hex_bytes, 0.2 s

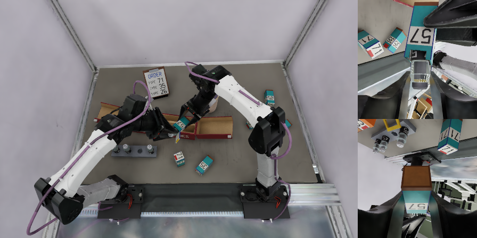R -12 747 404, -48 84 -24, 71 22 -66, 36. L -61 718 344, 67 67 30, 64 -74 21, 30. Camera 965, -4 87 49, 100 5 0

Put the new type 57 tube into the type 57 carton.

8057FE80380A802805BCE800800800800800800CA0
